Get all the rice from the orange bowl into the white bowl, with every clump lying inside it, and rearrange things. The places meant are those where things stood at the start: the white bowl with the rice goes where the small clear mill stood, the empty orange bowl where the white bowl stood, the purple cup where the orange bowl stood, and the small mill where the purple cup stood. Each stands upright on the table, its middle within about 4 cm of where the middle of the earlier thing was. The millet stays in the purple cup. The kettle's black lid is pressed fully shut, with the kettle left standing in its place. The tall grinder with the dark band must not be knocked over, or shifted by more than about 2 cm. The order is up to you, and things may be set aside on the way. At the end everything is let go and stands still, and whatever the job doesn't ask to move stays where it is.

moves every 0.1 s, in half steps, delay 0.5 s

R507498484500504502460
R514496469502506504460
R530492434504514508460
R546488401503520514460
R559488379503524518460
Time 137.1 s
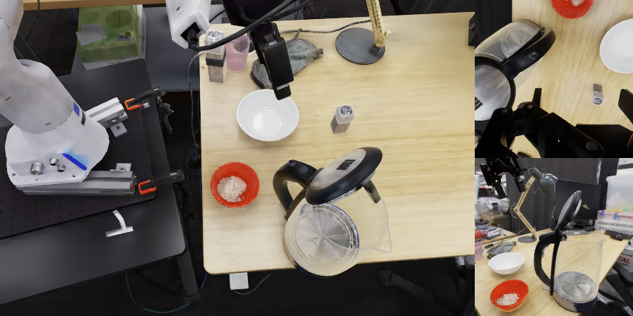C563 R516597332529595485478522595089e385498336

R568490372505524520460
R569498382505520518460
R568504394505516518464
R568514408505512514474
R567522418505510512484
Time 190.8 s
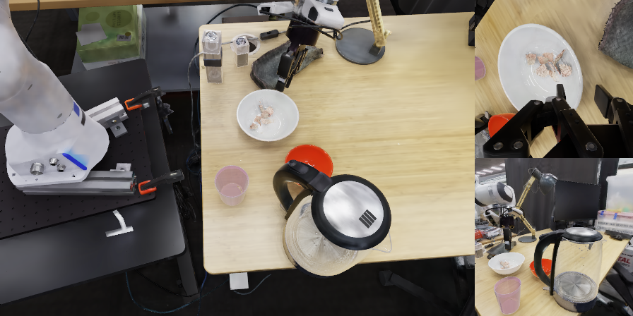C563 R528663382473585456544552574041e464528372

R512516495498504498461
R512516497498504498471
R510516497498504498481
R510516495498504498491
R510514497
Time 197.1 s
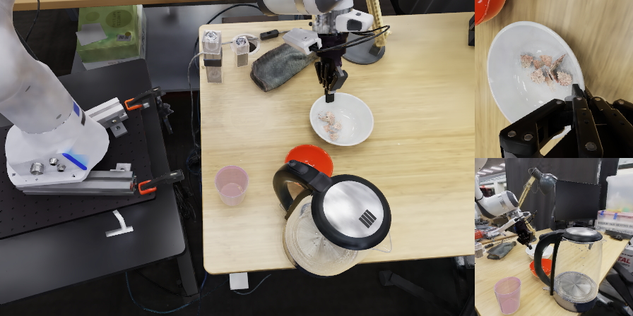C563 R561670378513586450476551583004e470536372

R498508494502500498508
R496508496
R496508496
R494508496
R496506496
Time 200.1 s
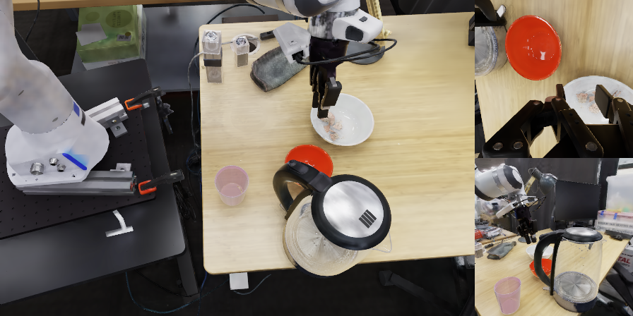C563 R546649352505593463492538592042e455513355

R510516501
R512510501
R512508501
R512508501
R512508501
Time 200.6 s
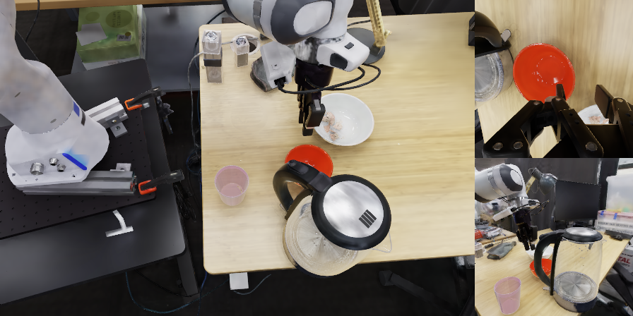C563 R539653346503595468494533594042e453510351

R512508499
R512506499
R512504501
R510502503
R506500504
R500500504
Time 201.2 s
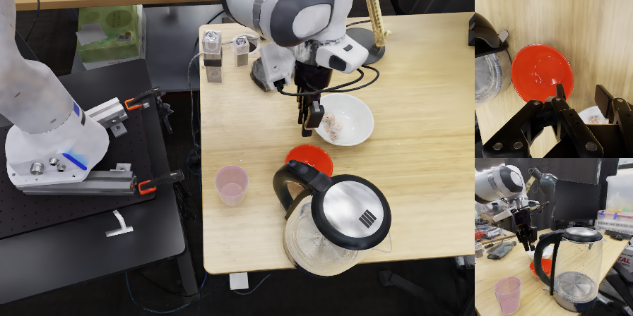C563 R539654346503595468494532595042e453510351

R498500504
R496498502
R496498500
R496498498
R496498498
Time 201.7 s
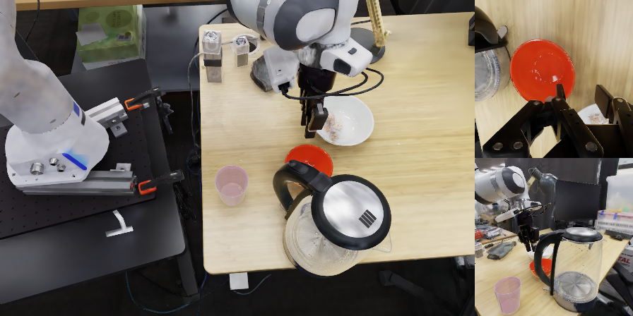C563 R541655345502595469493531595042e455511351

R496498500
R496498500
R496498500
R496498500
R496498498
R496498498
R496498498
R496498498
R495514490
R493532482
R496558474
R500580468
R508582472
R512574475
R515556481498496494500
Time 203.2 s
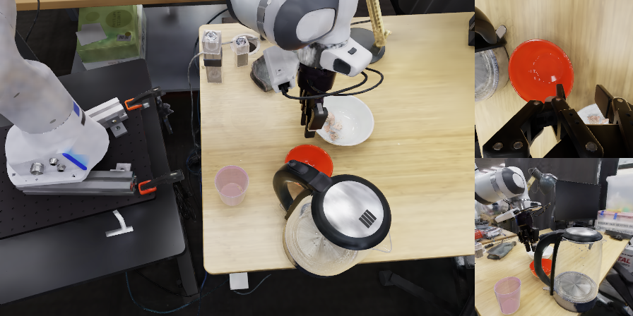C563 R540655345502595469493531595042e455512350

R521538485498496494500
R525522491498498494460
R524514493498498492460
R524508493498498492461
R522508493498498492471
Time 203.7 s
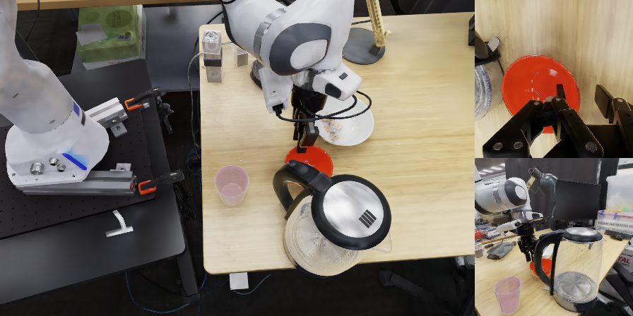C563 R537666341499595470493530595042e461516350

R520508493498498494481
R520508493498498494491
R516510495
R512508497
R504494502
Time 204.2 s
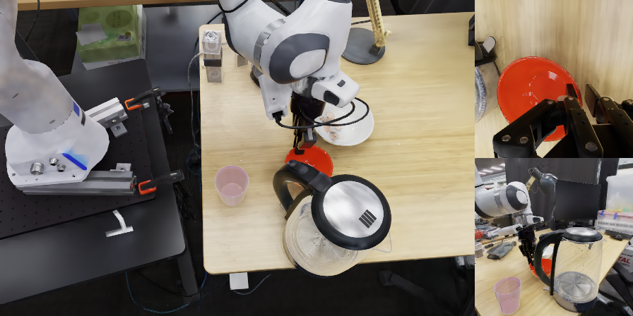C563 R537669341499595470493530595014e463518351

R500478506
R493456510
R491436513
R487428515
R479428515
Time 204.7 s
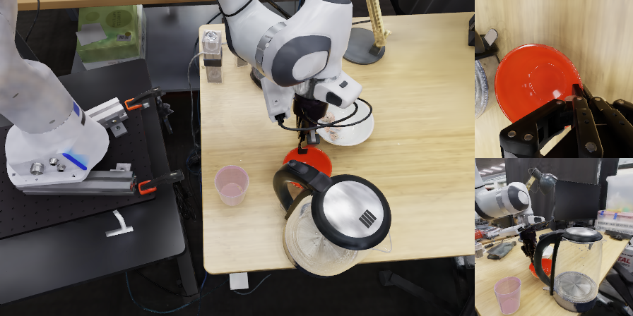C563 R540669340502595469493531595004e463519351

R471438514
R465448512500500506496
R461462510500500508496
R461470508500500508496
R463474508500500508496
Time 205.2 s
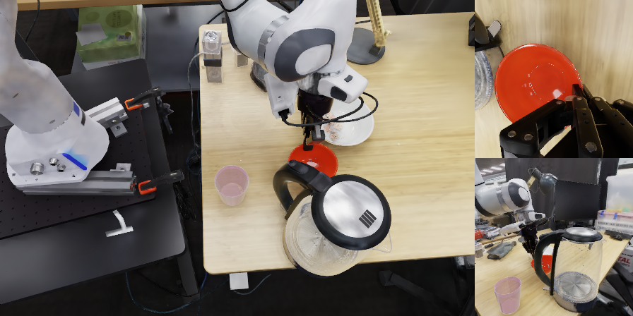C563 R543665340504595470494531595004e462517350

R465476508500500508496
R465476508500500508496
R465476508500500508496
R471476510
R479480509
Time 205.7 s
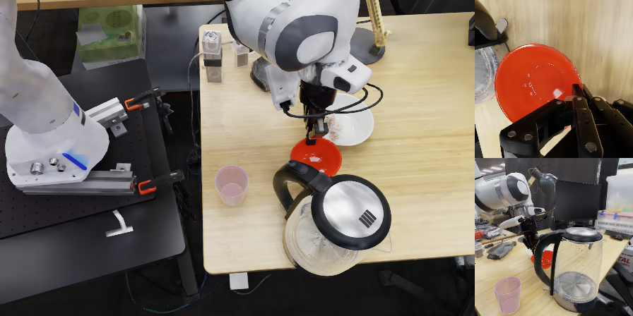C563 R543660341505595469494531595004e459514350

R488488505
R496498500
R500504498
R504508498
R506506498
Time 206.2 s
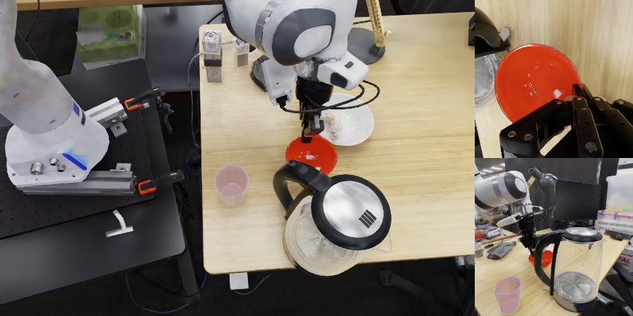C563 R540658342503595468494532595004e457513350

R506506498
R506506498
R506506498
R506506498
R506506498
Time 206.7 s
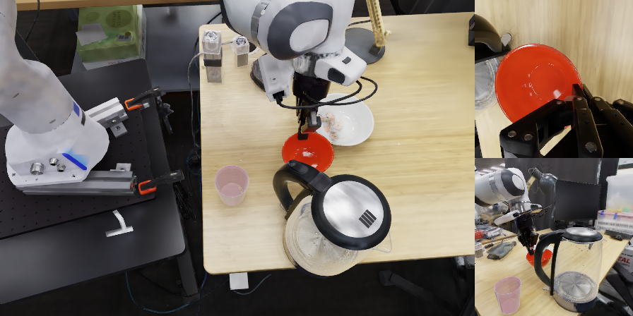C563 R538657342501595469493531595004e455511350

R506506498
R508504498
R508502498
R508500498
R506500498
R504500498
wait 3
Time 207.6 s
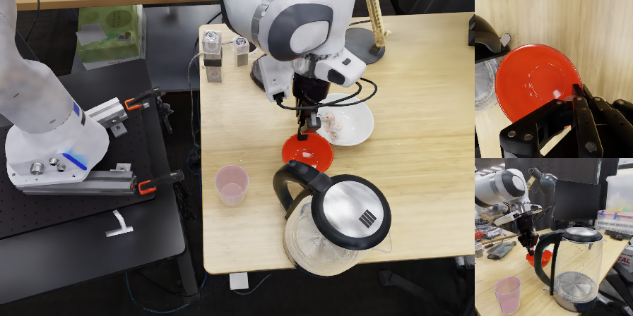C563 R538657342501595469493531595004e455512350

hold
R493500518500502498496
R484502533500504498496
R462502570500512500496
R440502605500518500496
R416504637500524500496
R399502650498528502496
R400506638496528502496
R407510621496526504496
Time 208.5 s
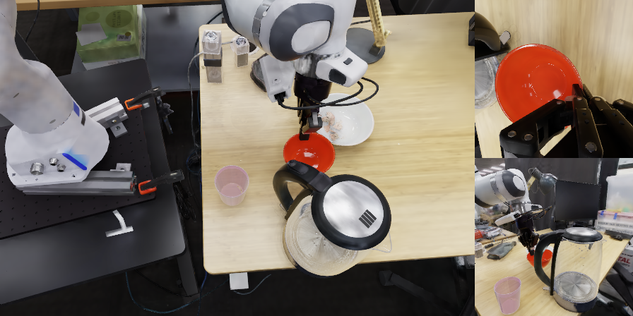C563 R538657343502595469494531595004e455512351

R427522576496522504496
R447536541496516504496
R465540512496512502496
R476540501496508502496
R486532501498506500496
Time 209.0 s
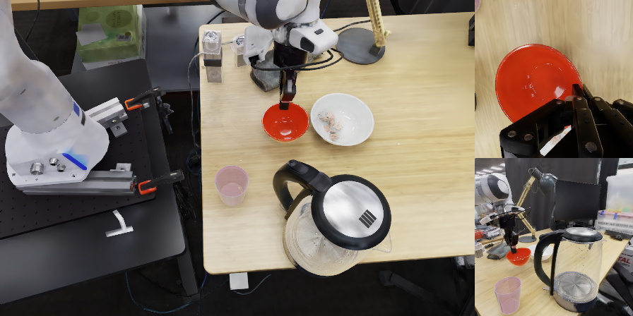C563 R528661368499596471505529595004e453512358

R492524504
R496518504
R498516504
R500512502498504498536
R500512502498504498536
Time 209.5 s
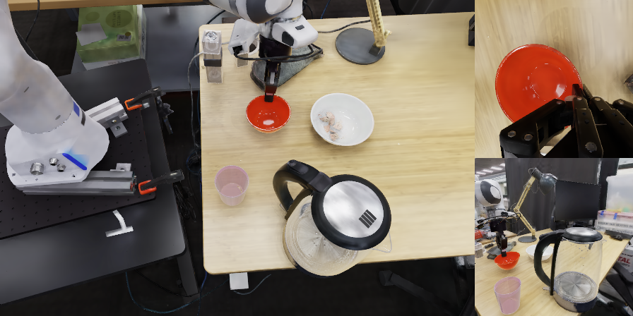C563 R520667376496595470511530595004e454514363

R500512502496504498534
R498508502496502498525
R500504502496502498515
R500502502498502498506
hold
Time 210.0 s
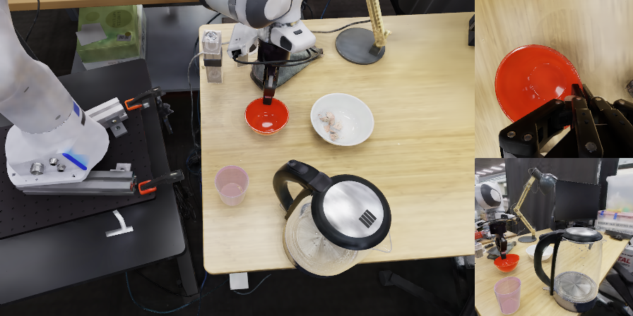C563 R520669376495595470511530595010e456516363

hold
hold
hold
hold
hold
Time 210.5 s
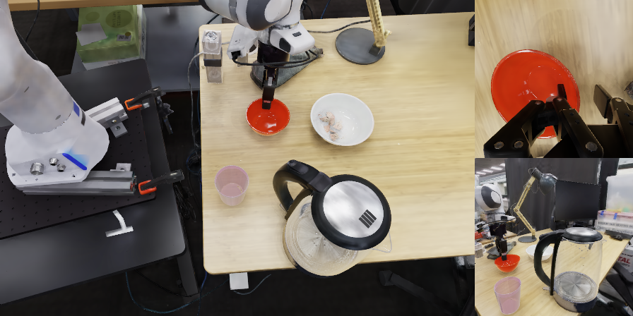C563 R520671376495595470513530594040e456517364

R500480504
R500462508
R499420514502500500500
R497382520506500500500
R489348517514500501500
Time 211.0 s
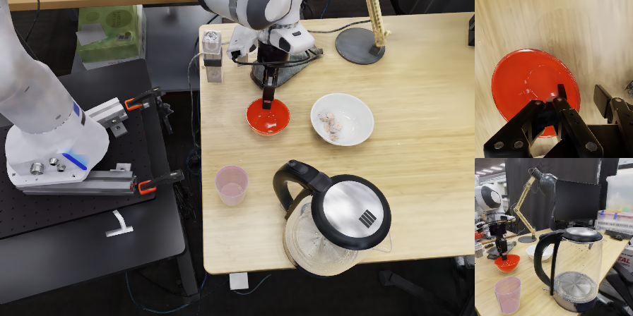C563 R520671376496595469513531594040e456516364

R481330515522498503500
R472342506524498503500
R464362496524498505500
R458398491520498505500
R458426491516498507500
R460450494511496509500
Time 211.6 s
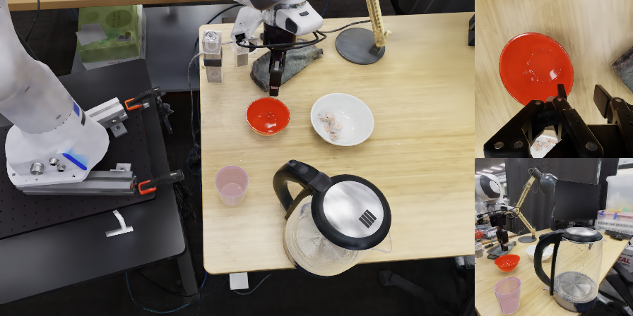C563 R524658380499596473515527595040e450511361

R462464498510496509500
R466476498508496508500
R468484498506498508500
R468488496506498508500
R470488496506498508500
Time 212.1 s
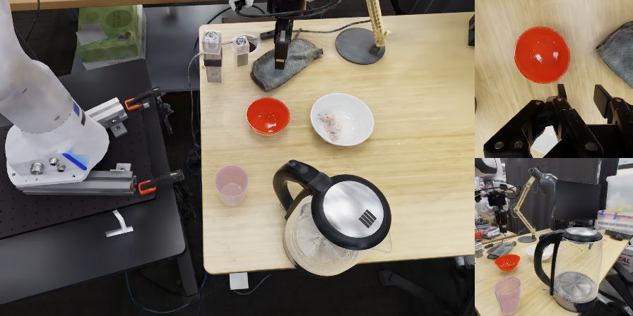C563 R525637381501599483515516597040e437502353

R470488496506498508500
R472488496504496508500
R476488497504498506500
R484490497
R490494499
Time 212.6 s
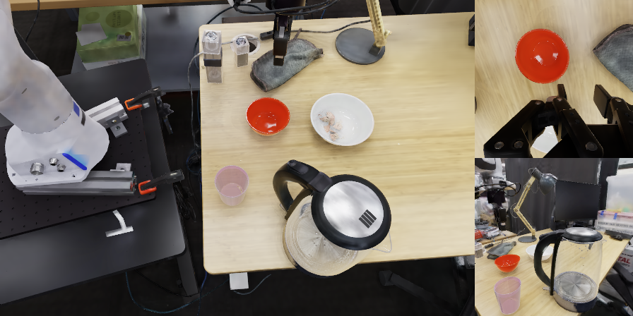C563 R524634381501599485515514598040e434501352

R496500500
hold
R502504502
R504504502
R504502502
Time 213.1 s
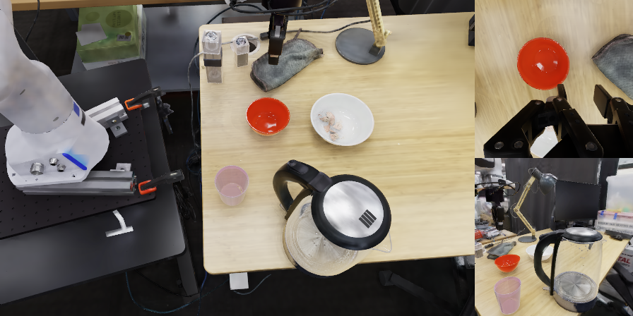C563 R521633380498599487514513598040e432500351

R504502502
R504502502
R504502502
R504502502
R504502502
R504502502
R504502502
R504502502
R504502502
R504502502
R504502502
R504502502
R504502502
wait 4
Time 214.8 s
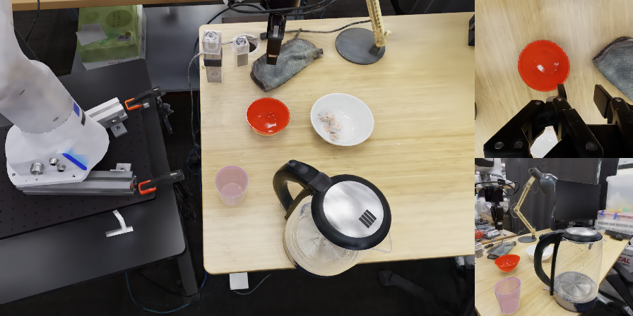C563 R520633380498599488514513598040e431499350

hold
hold
hold
hold
hold
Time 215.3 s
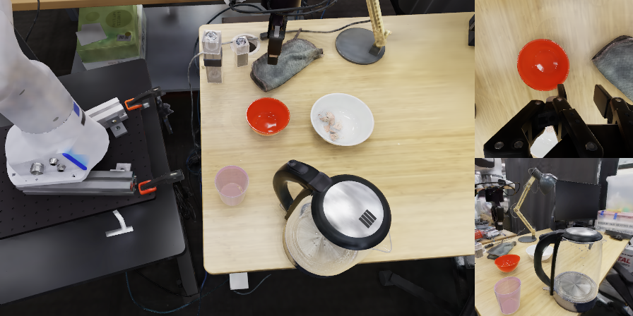C563 R520633381498599488514513598040e432500351

done
